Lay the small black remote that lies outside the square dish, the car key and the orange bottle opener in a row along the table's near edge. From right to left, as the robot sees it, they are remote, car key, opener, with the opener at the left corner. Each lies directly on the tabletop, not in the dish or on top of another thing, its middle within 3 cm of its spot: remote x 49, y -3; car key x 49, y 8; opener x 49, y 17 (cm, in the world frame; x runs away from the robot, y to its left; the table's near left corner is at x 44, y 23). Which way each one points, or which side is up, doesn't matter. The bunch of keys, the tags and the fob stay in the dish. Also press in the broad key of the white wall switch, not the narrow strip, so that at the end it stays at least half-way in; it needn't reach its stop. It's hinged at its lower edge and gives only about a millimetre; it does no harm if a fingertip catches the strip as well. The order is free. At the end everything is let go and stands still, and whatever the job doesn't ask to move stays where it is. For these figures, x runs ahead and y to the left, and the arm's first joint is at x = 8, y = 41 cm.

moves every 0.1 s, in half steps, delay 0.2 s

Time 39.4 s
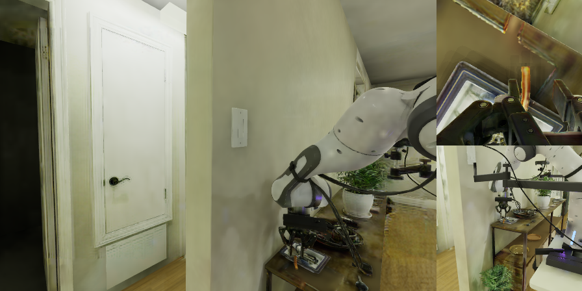C503 R576616420500600500404500528036e593489319

hold
hold
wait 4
R500512498500498500494
R500524498500496500494
R500536496500494500494
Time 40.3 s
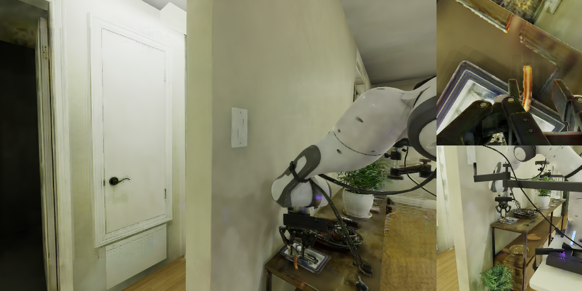C503 R576615420500600500404500528036e592489319

R496544498500492502500
R494544500500492504500
R492542507502490506500
R491538511502492506500
R489534513503492508500
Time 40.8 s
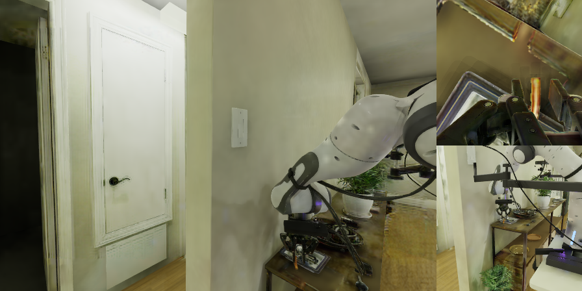C503 R577621418503600498404504527030e591492320

R487530515503494510500
R487530517503496510500
R487526517503496510500
R487526515503496510500
R485522515503496510500
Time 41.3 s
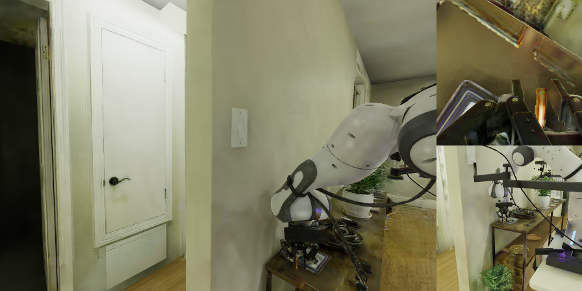C503 R578626417504600498403505525030e590495321

R485522515503496510500
R485518515503496510500
R485516515503496510500
R485512515503496512500
R485510515503496512500
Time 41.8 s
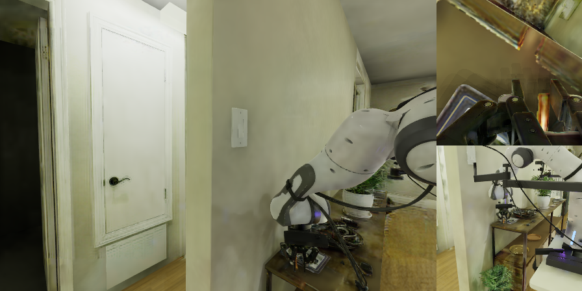C503 R578629417505600498403505525030e589497322

R487506513503496512470
R487504513503496510470
R491502511503498508471
R492502507500498506488
R496500502500498502490
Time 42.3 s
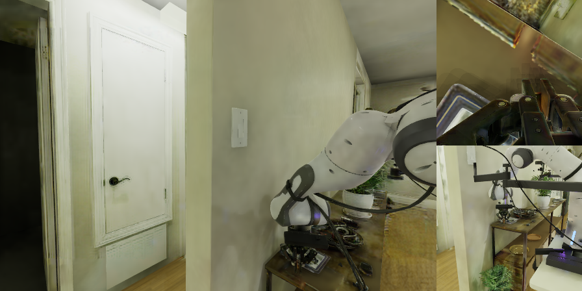C503 R577630418502600499403502524011e590497323

R498500500500500502490
R498492498500500500490
R498482498
R500466496
R504452494
R511444485
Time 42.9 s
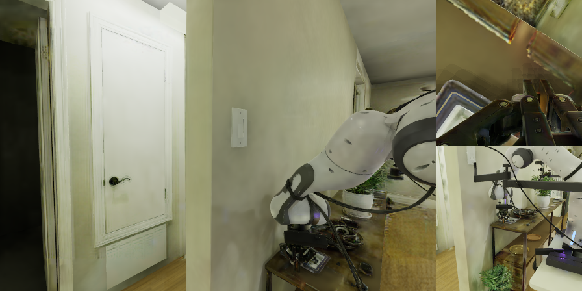C503 R576630419500600500403500524010e590497323

R516440477
R518452469
R518466465
R518478465496498496490
R518484467496498496490
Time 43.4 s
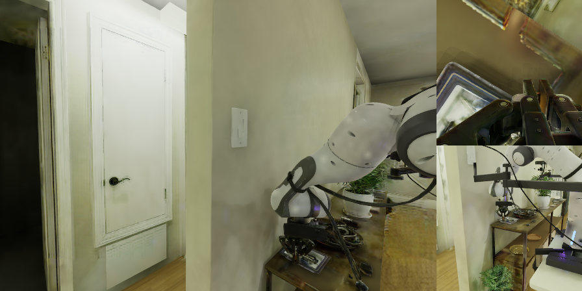C503 R576624422498600502403498524010e591494322

R518484469496498496490
R516484471496498496490
R512484475
R507486481
R503490490
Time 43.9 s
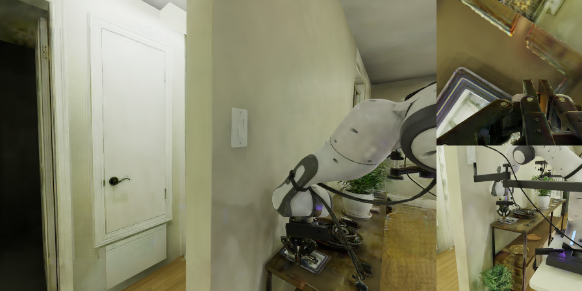C503 R577623419499600501403499524010e592492321

R504496498
hold
R500504504
R498506504
R498504506
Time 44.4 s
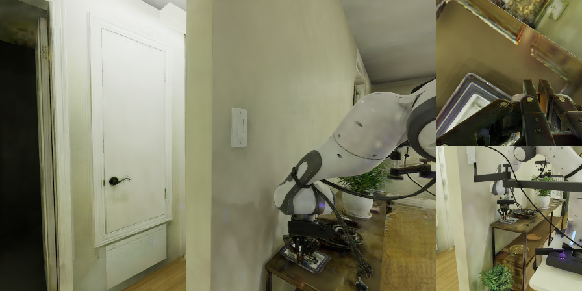C503 R578621417500600499403500523010e592490320

R498504506
R498504506
R498504506
R498504506
R498504506
R498504506
R498504506
R498504506
R498504506
R498502504
R498502504
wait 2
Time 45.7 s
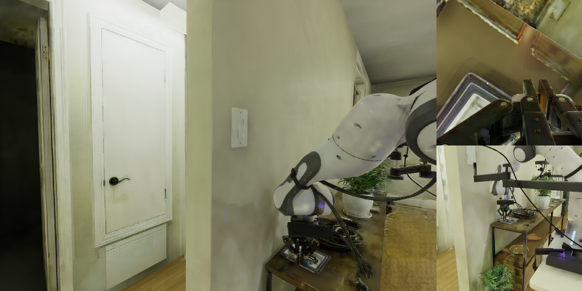C503 R578622417500600500403500523010e592490320

hold
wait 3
R513500481500502500490
R526500464500506500490
R546498441500510500490
R561496422500512500490
